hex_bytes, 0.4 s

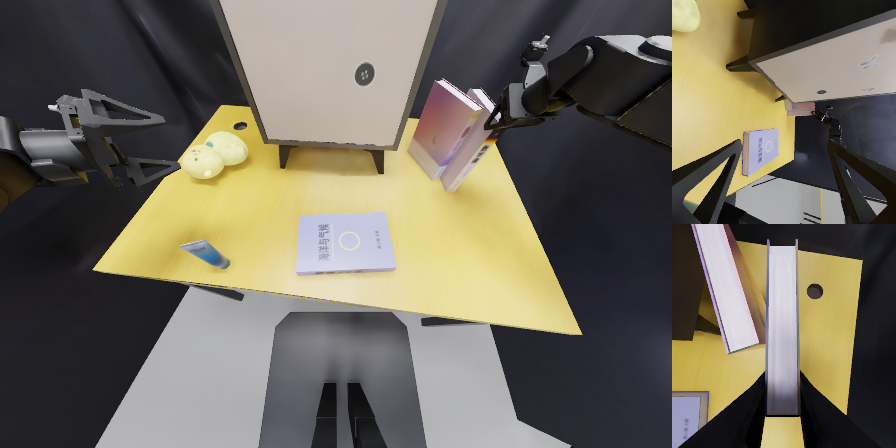R 378 270 426, -2 87 49, 100 0 5, 29. L -303 220 285, 75 34 57, 41 -91 0, 99. Base. Camera 491, 0 87 50, 100 0 0

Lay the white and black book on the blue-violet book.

59B9255C97927178E5FFF80080080080080080002880080080C
